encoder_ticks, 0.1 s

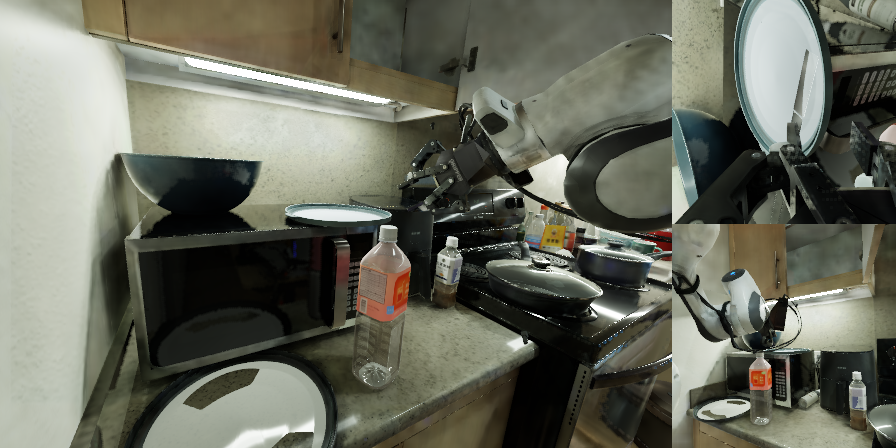R joints 22 -22 -17 -155 -23 193 -77, 553 105 357, 82 23 -52, -50 -14 -85, 43. Camera 171 480 404, 85 -48 -21, -48 -87 5
2293,1793,1853,281,1786,4240,1173,43

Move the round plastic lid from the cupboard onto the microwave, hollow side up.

done
